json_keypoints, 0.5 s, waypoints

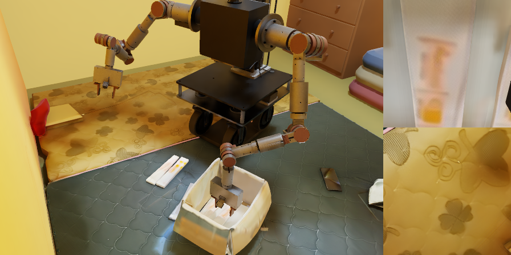R 460 -452 359, 29 -1 -96, 61 -77 20, 72. L 461 375 67, 1 -1 -100, 4 -100 1, 72. Camera 1320 938 1210, -62 -55 -56, -66 75 0
{"right": {"points": [424.4, -450.3, 474.0, 431.6, -416.3, 350.3, 487.9, -486.8, 368.4]}, "left": {"points": [459.9, 375.5, 186.7, 462.4, 329.1, 67.0, 458.8, 420.5, 66.4]}}

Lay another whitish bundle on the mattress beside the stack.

{"right": {"points": [424.3, -450.3, 474.0, 431.9, -416.5, 350.3, 487.7, -486.5, 368.4]}, "left": {"points": [458.8, 376.3, 158.2, 460.6, 330.9, 38.0, 456.1, 422.4, 38.4]}}
